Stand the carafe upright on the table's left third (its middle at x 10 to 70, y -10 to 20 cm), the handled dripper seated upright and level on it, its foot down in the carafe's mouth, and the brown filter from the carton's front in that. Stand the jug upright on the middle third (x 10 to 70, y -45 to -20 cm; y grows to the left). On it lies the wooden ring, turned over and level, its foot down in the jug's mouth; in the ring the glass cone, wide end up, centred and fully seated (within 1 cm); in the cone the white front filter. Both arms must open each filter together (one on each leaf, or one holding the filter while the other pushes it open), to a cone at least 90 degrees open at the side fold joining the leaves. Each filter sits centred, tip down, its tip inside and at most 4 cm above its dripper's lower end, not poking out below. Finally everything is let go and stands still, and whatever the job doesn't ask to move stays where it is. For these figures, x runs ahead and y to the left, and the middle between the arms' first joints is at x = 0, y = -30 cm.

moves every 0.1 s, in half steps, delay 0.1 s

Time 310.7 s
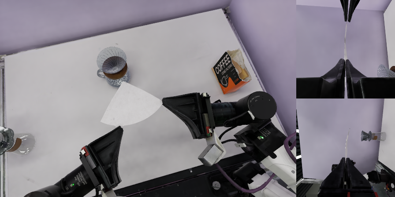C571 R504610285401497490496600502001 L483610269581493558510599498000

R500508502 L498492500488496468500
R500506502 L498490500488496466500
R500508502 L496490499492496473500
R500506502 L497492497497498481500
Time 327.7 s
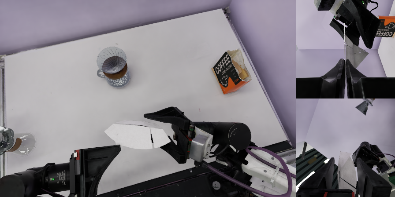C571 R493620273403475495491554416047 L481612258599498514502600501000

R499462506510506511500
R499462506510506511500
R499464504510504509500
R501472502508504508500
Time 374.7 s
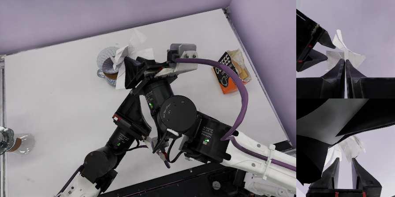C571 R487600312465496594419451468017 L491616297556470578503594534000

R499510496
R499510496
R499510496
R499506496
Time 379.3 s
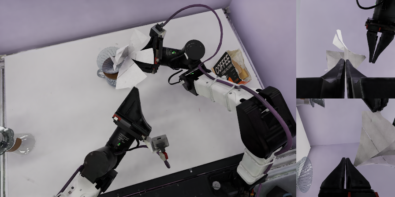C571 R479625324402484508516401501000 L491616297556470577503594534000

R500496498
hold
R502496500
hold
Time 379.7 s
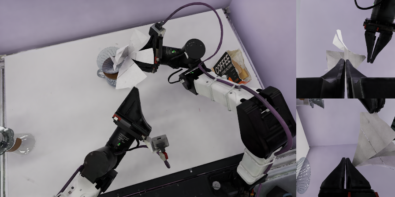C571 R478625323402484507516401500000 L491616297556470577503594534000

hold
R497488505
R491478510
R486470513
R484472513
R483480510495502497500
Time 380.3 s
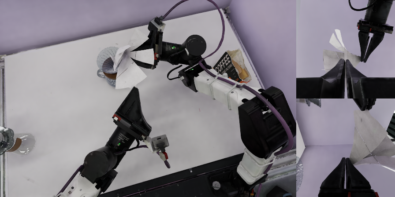C571 R478619325402481506519402496000 L491616297556470577503594534000

R483484508491502496500
R484482504491502496500
R487476503493502496500
R490470499493502496500
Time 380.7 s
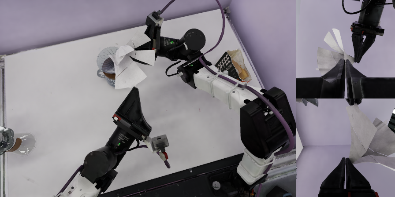C571 R476615325402482506518402497000 L491616297556470577503594534000

R493464496495504497500
R495470495495504497500
R498474493
R500472492
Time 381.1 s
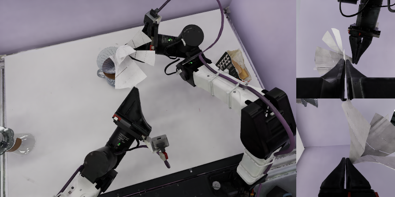C571 R475614326401484506516401500000 L491616297556470577503594534000

R502468492
R502466492503504503500
R502468492505504503500
R501478494
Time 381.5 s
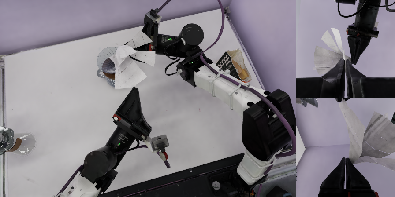C571 R475613325401484507516401501000 L491616297556470577503594534000

R500492498
R500504502
R499510504
R499508504
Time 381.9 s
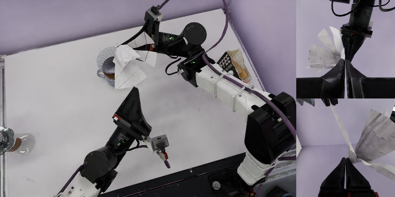C571 R475610325402483508517401498000 L491616297556470577503594534000

R500508502
R500508502
R500508502
R500508502
R500508502
R500508502
R500508502
R500508502
R500508502
R500506502
R500506502
R500506502
R500506502
R500506502
R500522506
R504536509
R514542516
R521542516
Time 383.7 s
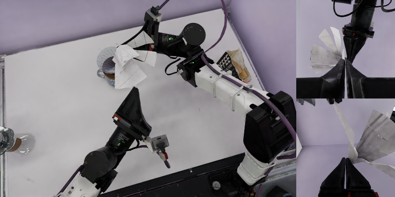C571 R475611325402483508517401498000 L491616297556470577503594534000

R527534515
R530522514
R525516508
R522516503
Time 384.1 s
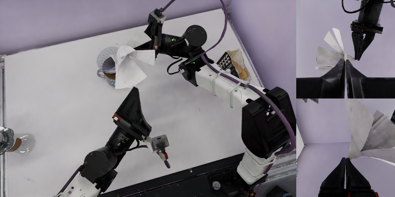C571 R478615328402483509517401498000 L491616297556470577503594534000

R520518503
R522520503496496499500
R521520505494496499500
R517518504494496499500
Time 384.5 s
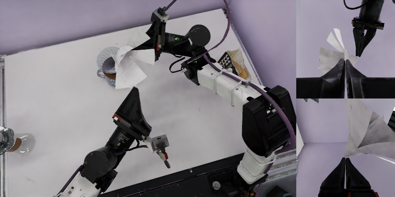C571 R480616329402482508518402497000 L491616297556470577503594534000

R512516501494496499500
R507514498
R505514497
R504514499
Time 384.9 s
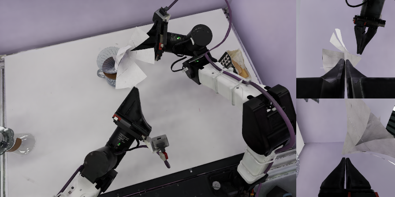C571 R481616330402482508518402497000 L491616297556470577503594534000

R504514499
R504512499
R504510501
R504502501
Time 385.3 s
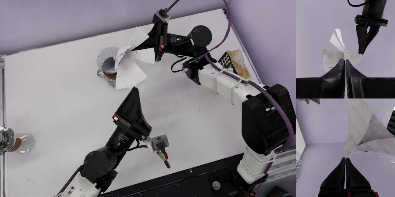C571 R482618330402483507517401499000 L491616297556470577503594534000

hold
hold
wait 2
R530496497512504495516
R559492494521506489516
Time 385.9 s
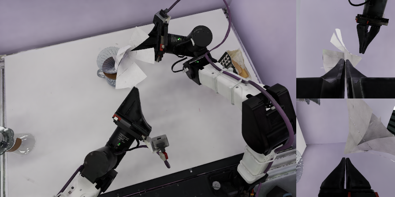C571 R482618330402483507517401500001 L491616297556470577503594534000

R570488493524508488514
R581462481537508485500
R581444467548506483500
R556452465539502485500
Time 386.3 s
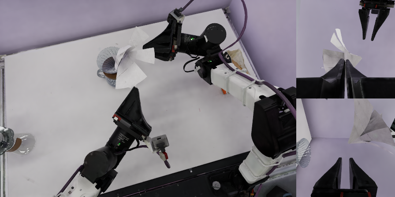C571 R493620332401489512510401492015 L491616297556470577503594534000

R543460459540500481500
R536470457539500477500
R533472453540500473500
R531458444547500471500
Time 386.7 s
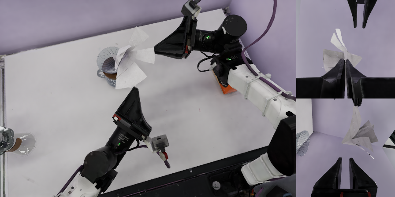C571 R500615328401495512502404473015 L491616297556470577503594534000

R531446444551500472500
R527440443555500471500
R518448445551500470500
R511460447549500471500
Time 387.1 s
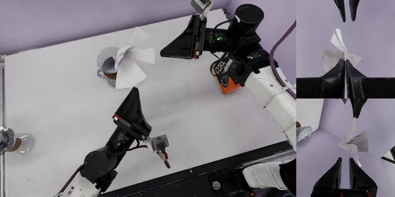C571 R504608321401505512490413452015 L491616297556470577503594534000

R499478463535502478500
R488492472520500485500
R482496481511500490500
R481488487508500494500
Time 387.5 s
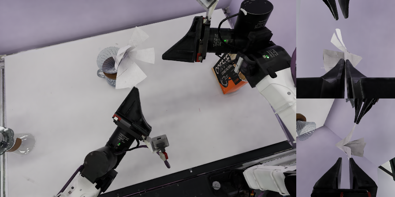C571 R504606317402512514482422440015 L491616297556470577503594534000

R482482491509500496500
R479480493509500498500
R484484496509500498500
R488486497506500500500
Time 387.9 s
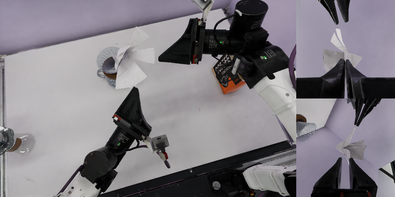C571 R502607317402514514480423439015 L491616297556470577503594534000

R492484498506500500500
R493484496506500500500
R493482496506500500500
R493484496506500500500
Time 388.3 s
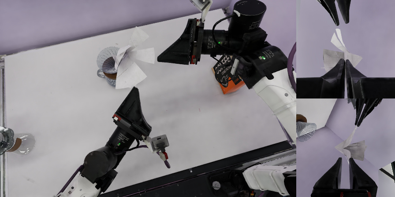C571 R502607317402514515480423439015 L491616297556470577503594534000

R495484495
R497492497
hold
hold
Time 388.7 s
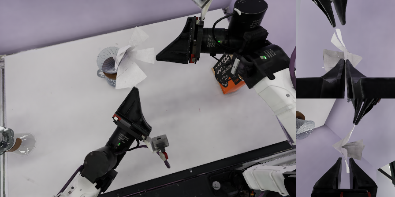C571 R501605316402514515480425437015 L491616297556470577503594534000

hold
hold
hold
hold
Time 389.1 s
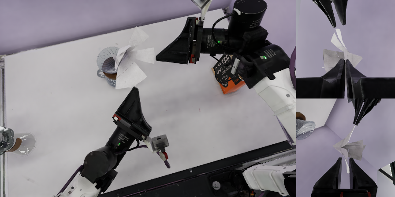C571 R501605316402514515479425437015 L491616297556470577503594534000

R494492500
R489486501
R483488502
R482496506
R482508508
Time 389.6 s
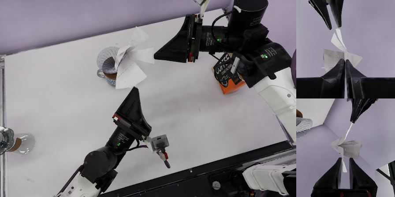C571 R499602316402513514480426435015 L491616297556470577503594534000

R482510508
R486506507
R493500504
R497498505
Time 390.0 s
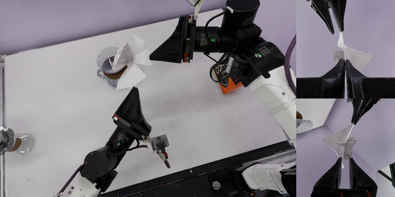C571 R497604316402515514480426436015 L491616297556470578503594534000

R499498506
R499498506
R499498504
R499498504
R499498504
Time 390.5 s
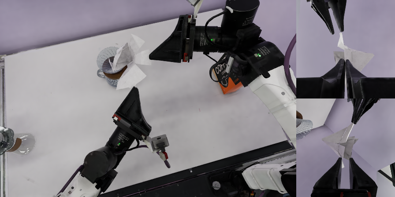C571 R497604317402515514479425437015 L491616297556470578503594534000

hold
hold
hold
hold
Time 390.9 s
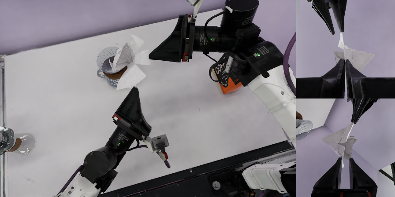C571 R497604317402515515479425438015 L491616297556470578503594534000

hold
R508498500502500500509
R513500497500500500508
R519500497500498500506
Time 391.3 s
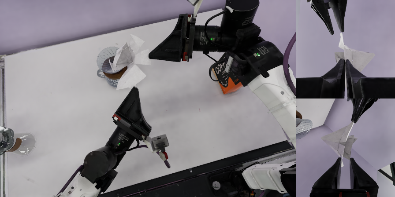C571 R496603317402514515480425437020 L491616297556470577503594534000

R522500493
R527500490
R528500487
R525502484
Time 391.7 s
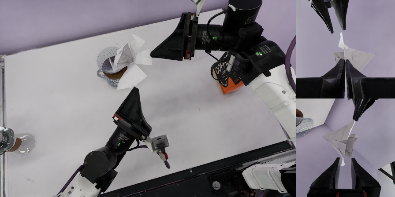C571 R498603318402514516479425437023 L491616297556470577503594534000

R519502480
R516502477
R512502476
R512502476
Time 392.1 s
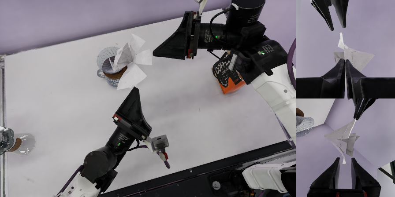C571 R499603319402514516480425437023 L491616297556470577503594534000

R511504480
R510504484
R506506491
R500508498
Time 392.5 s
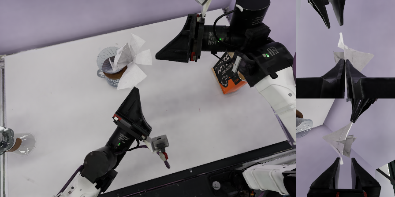C571 R501602316402513514481426436023 L491616297556470577503594534000

R500508502
R499506504
R499504504
R499502504
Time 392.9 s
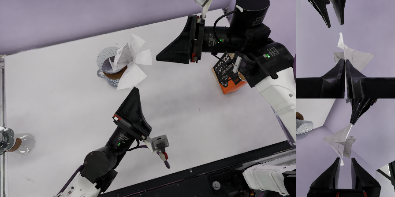C571 R501603316402514513481425437023 L491616297556470577503594534000

R499502504
R499502504
R499502504
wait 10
R495504505492496500500
R490506508484492500500
R488506507480488499500
R487496503477486500500
R491488496475482500500
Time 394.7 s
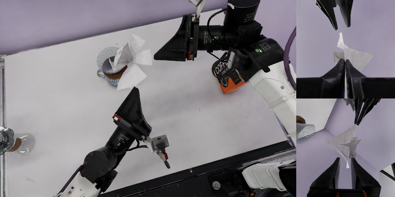C571 R499607318402516510481421441023 L491616297556470577503594534000

R492484490477484502500
R495484488483486502500
R500488485487492501500
R502484486491494502500
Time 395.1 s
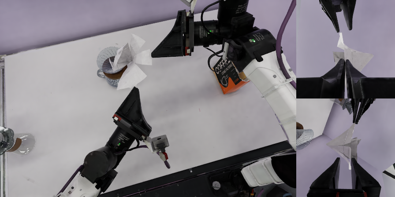C571 R498607319401517503484416447023 L491616297556470577503594534000

R502480486495496503500
R501480488
R503480488
R502482490
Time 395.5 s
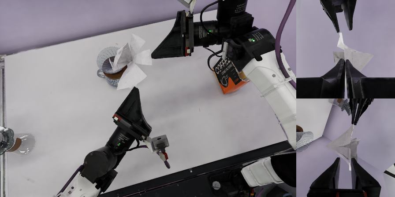C571 R498607319401517502485415450023 L491616297556470577503594534000

R502484492
R501490494
R501494496
R500496498
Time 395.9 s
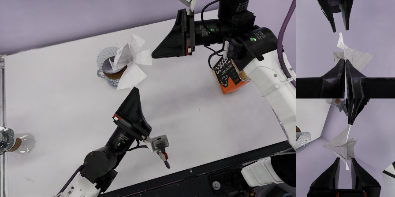C571 R498606318401516501486415450023 L491616297556470577503594534000

R500496498
R500496498
R500496498
R500496498
R500496498
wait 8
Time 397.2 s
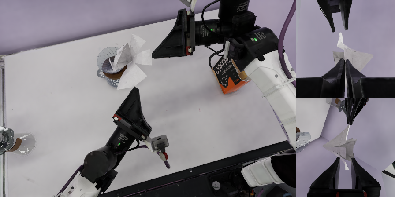C571 R498605317401516501486415450023 L491616297556470577503594534000

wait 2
R493502502
R487504501
R485504502
R482506506
R476506504
R474506506
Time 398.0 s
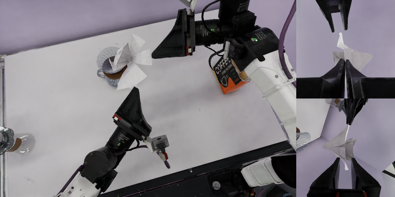C571 R498605317401516501486414450023 L491616297556470577503594534000

R478508507
R485508511
R488508514
R489510512
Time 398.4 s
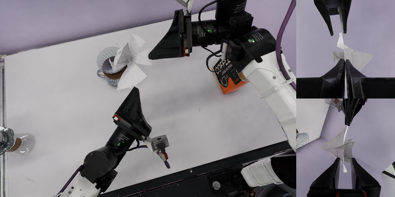C571 R496605317401516500486414450023 L491616297556470577503594534000

R489510512
R489510512
R489510510
R492512508
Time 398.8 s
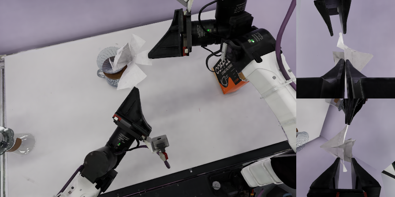C571 R496604317401515501486415449023 L491616297556470577503594534000

R494512509
R496512507
R499508506
hold
